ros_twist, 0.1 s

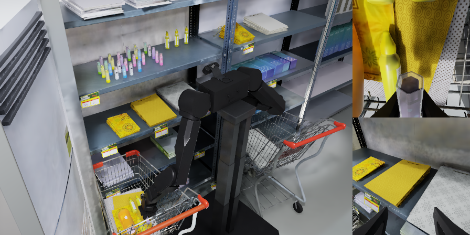R 326 -179 217, 88 42 -19, 43 -90 0, 55. L 112 456 -317, 10 14 -99, -27 -95 -16, 22. Camera -904 1084 1214, 63 -53 -56, -65 -76 0

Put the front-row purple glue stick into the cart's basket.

right_twist: {linear: {x: 0.000, y: 0.000, z: 0.000}, angular: {x: 0.00, y: 0.00, z: 0.00}}
right_gripper: {position: 0.055}
left_twist: {linear: {x: 0.007, y: 0.002, z: 0.018}, angular: {x: 0.01, y: 0.00, z: -0.02}}
left_gripper: {position: 0.000}
